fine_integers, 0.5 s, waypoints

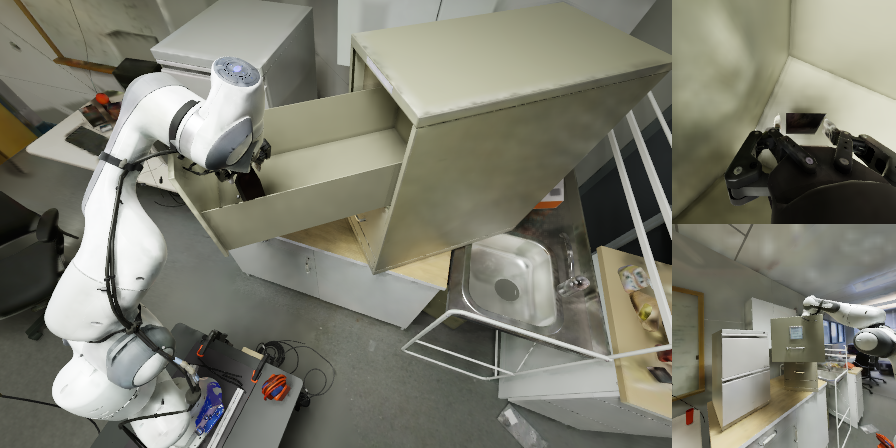R 553 -6 670, 13 35 -93, 90 -44 -3, 77. Camera 158 -443 1224, 51 21 -83, 38 -92 0
55338,-585,66971,-24462,-15214,-4416,7739

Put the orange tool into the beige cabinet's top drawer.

47628,-8886,78479,-22998,-10613,-9536,7747
